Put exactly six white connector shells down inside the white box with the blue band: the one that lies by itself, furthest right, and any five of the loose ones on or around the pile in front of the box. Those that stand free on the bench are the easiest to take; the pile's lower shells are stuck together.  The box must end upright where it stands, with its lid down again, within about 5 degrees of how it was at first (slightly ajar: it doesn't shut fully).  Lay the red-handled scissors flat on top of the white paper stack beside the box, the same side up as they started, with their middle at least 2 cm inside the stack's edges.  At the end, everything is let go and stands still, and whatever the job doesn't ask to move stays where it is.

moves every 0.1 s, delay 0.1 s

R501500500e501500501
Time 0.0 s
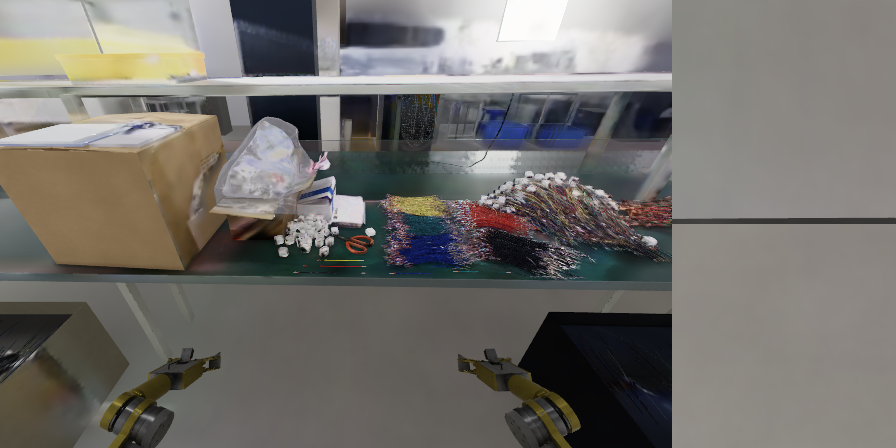C532 R604705379502568574600498500085e607646238 L392703382499567575600499502085e388646240 E500532

R501498502499502503500e503500504
R503500501498505506500e506499507
R505500502497506508500e510499509
R506501501495508510500e513498513
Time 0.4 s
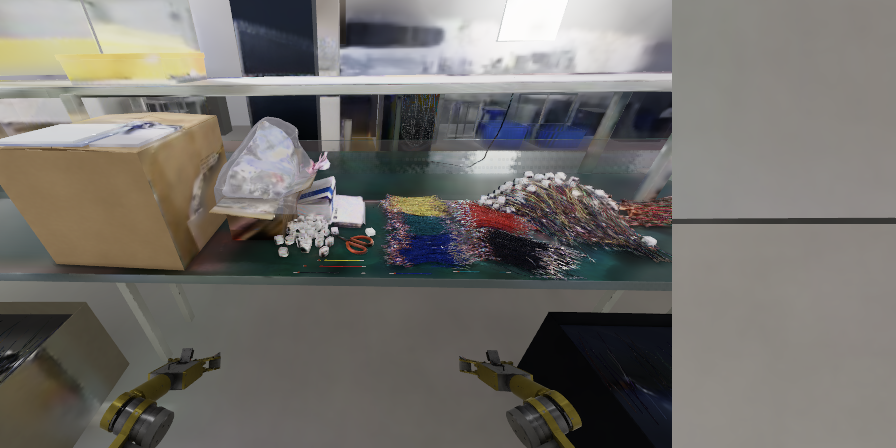C532 R605707378502570571600504494085e609646240 L392703382499567575600499502084e388646240 E500532

R507500501494511512500e515497515
R508499499493512513500e517496517
R508498498492513514500e519494518
R508497497491515515500e521493520
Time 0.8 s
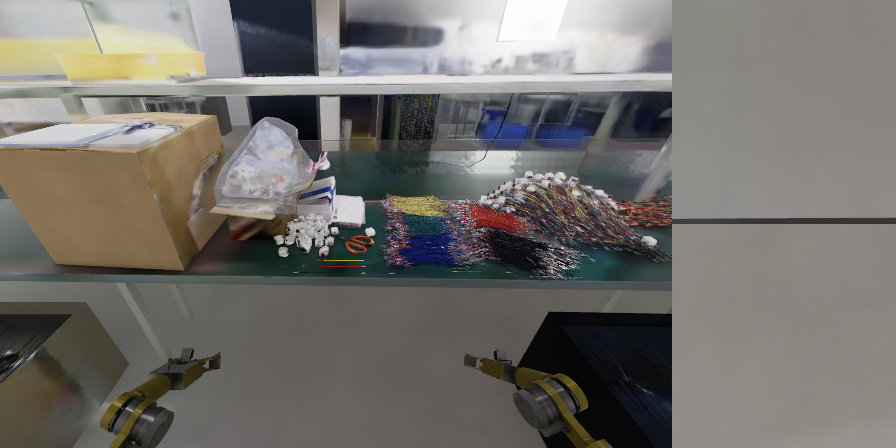C532 R609709376500579562594521474085e615644246 L392703382499567575600499502084e388646240 E500532

R509496494489517515500e522491522
R508493491488517515500e523489522
R507490488487518515500e524487522
R508488486487519514500e525485522
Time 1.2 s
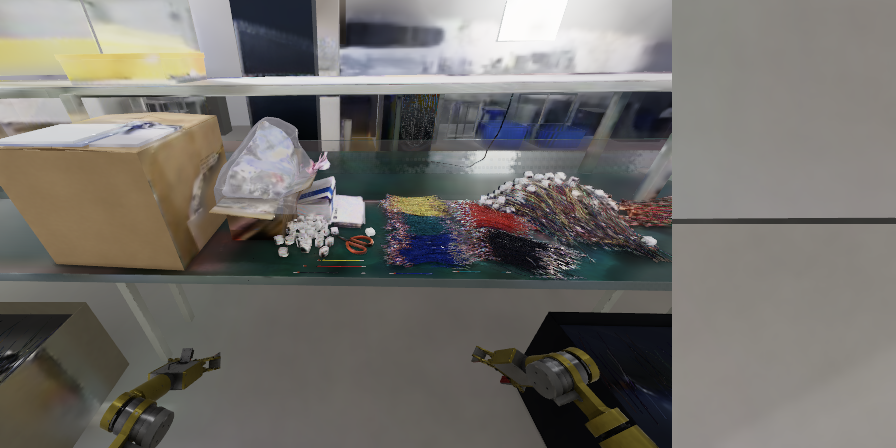C532 R612709371495588547575534444085e625640255 L392703382499567575600499502084e388646240 E500532

R508484484486519513500e525484521
R507480480485519512500e525482522
R507477478484519510500e525480521
R508474475484519508500e524478520
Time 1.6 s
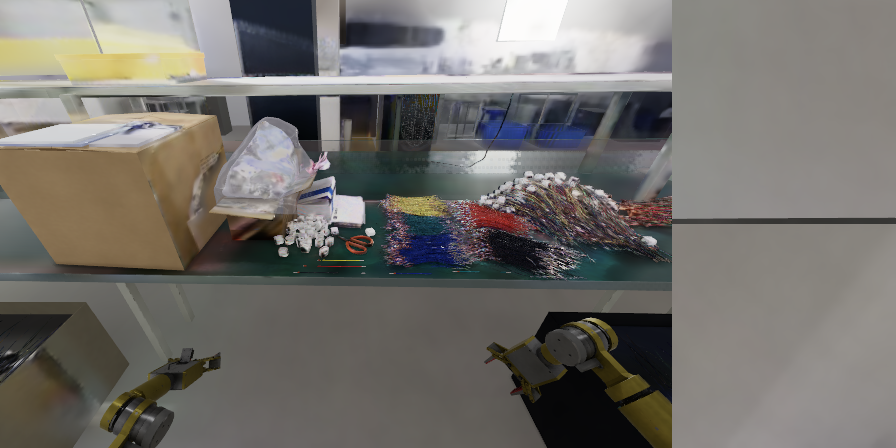C532 R615703361488596527545529416085e635633264 L392703382499567575600499502084e388646240 E500532

R509470473484519507500e523478518
R510468472484518505500e522477517
R510466471485516504500e522476515
R512465471485515502500e521476513
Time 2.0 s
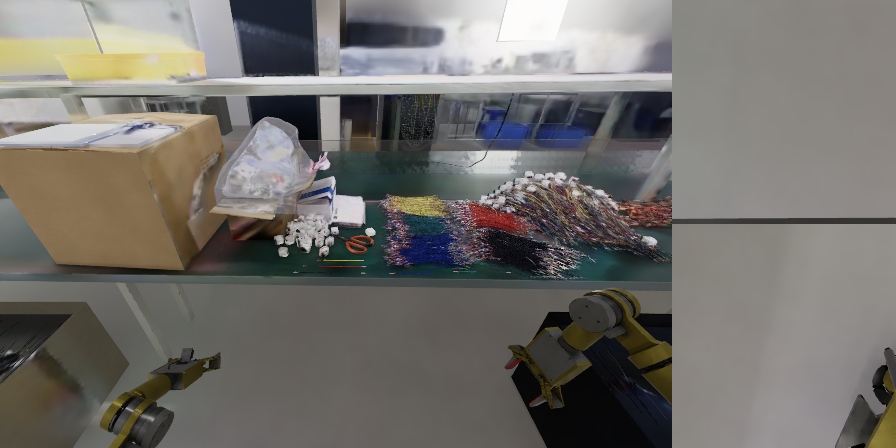C532 R619691348483598505515508401085e645624271 L392703382499567575600499502084e388646240 E500532

R512465471485514500500e518476512
R513466472487513499500e517478509
R512467474489512499500e516480506
R513469475489510498500e514481506
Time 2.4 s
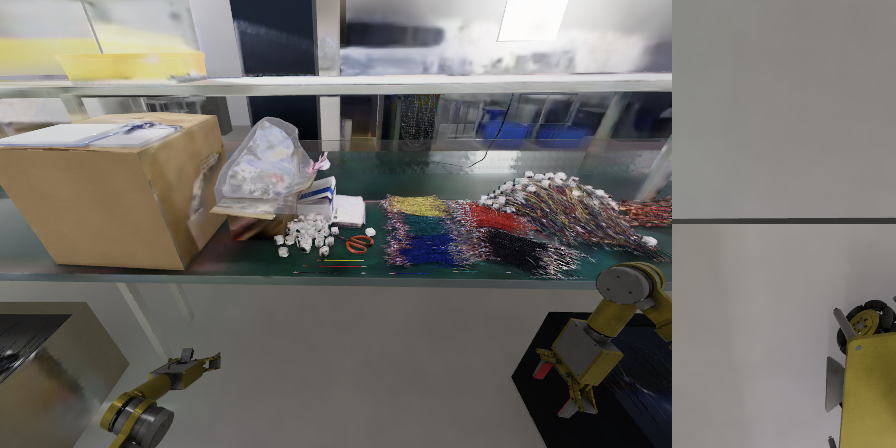C532 R624676334482597486492485401085e652614276 L392703382499567575600499502084e388646240 E500532

R512472478491508497500e511483505
R510475482493506497500e510485504
R508481485494505498500e508488503
R506486490496504499500e505491502
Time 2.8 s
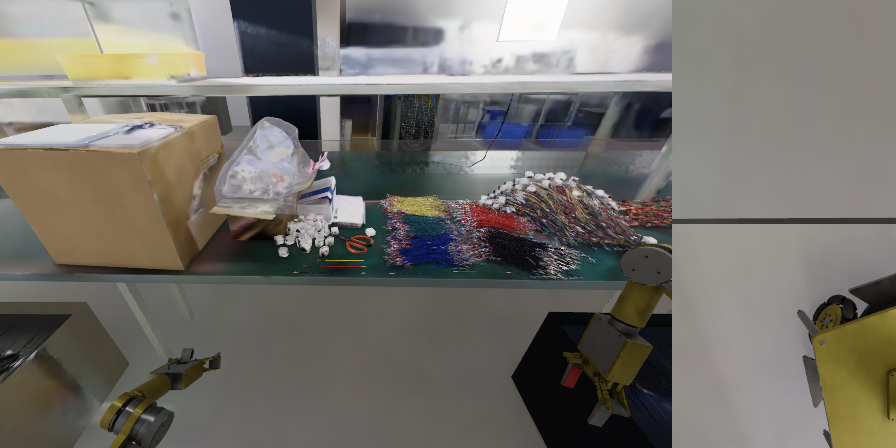C532 R629665324483595475478472407085e657608277 L392703382499567575600499502084e388646240 E500532

R503491496e503495501
R501496500e501498501
hold
hold
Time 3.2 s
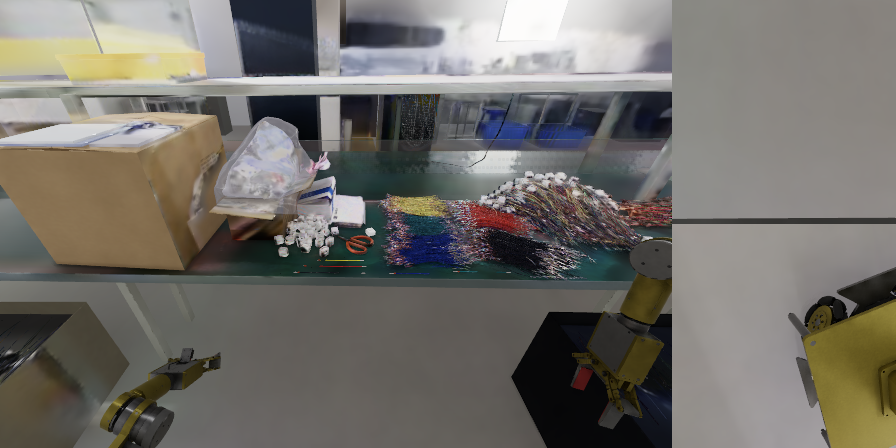C532 R630662322483595473476469408085e658605278 L392703382499567575600499502084e388646240 E500532

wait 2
R499495506501501499500e500497503
R498484520505505498500e502489508
R498469537510510498500e505479513
R498453550513514498500e507470517
R497439557516517498500e508462519
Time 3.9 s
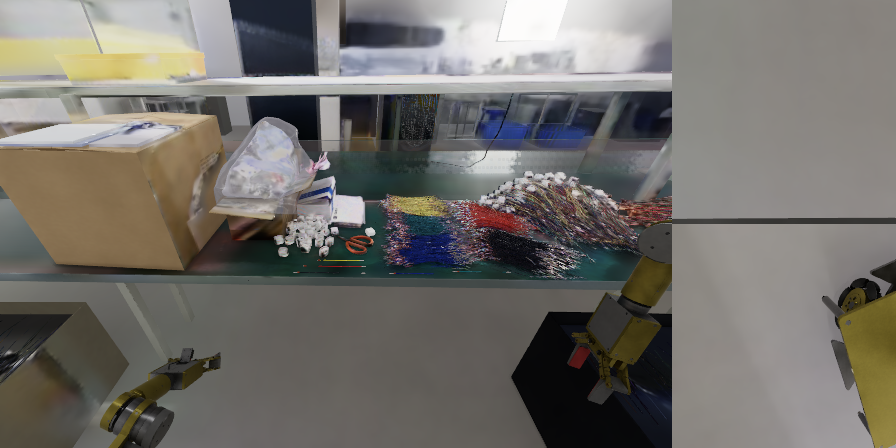C532 R630652334483597484464479409085e660599282 L392703382499567575600499502084e388646240 E500532

R496428559518519500500e509456517
R496420555518519502500e509454513
R497418547518519503500e508454509
R497421538517518504500e508458504
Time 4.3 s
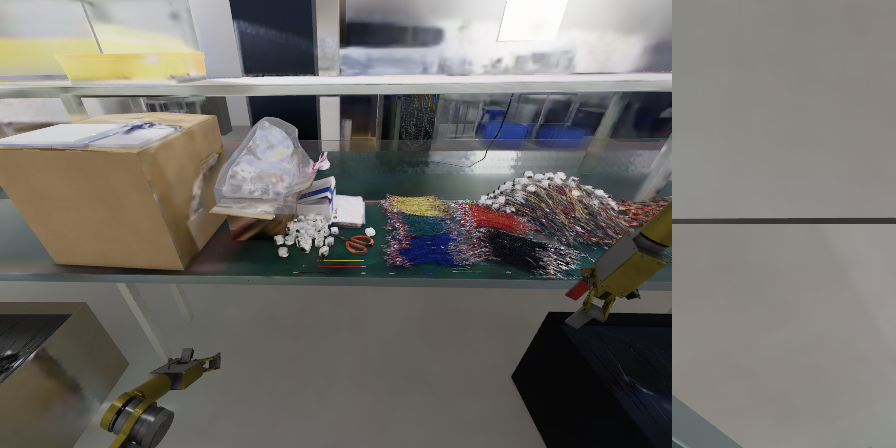C532 R627621358482597515438501421085e663581288 L392703382499567575600499502084e388646240 E500532

R497431528514514504500e506463501
R498446518510510504500e505471499
R499468509506506503500e503484499
R500487504503502501500e501494500
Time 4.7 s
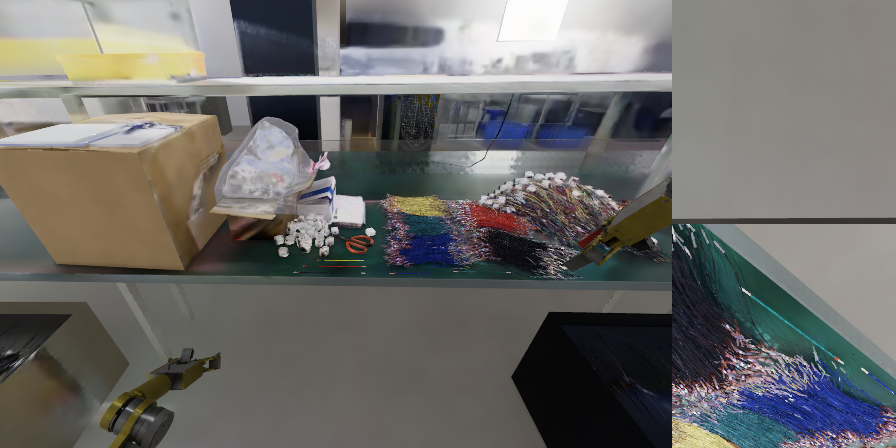C532 R626595369481591536424510436085e666568289 L392703382499567575600499502084e388646240 E500532

hold
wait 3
B502497505
B504495511
B506492516
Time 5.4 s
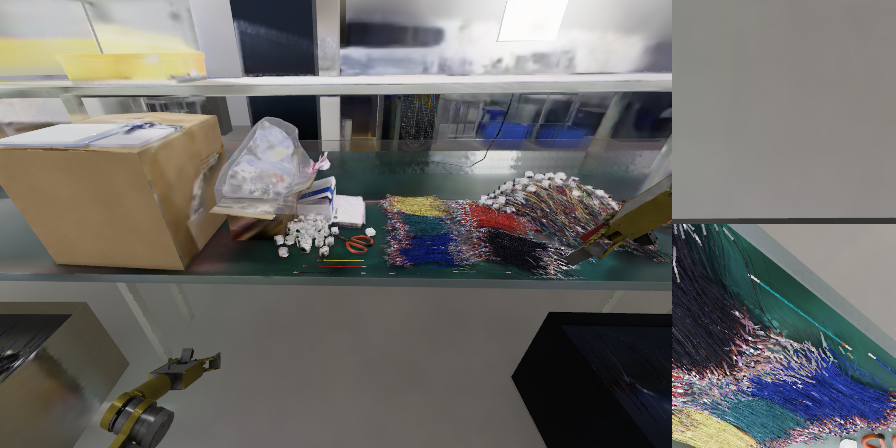C532 R626594370481591537423510437085e666566289 L392703382499567575600499502084e388646240 E500532

B507491519
B508490520
B508490521
B508490521
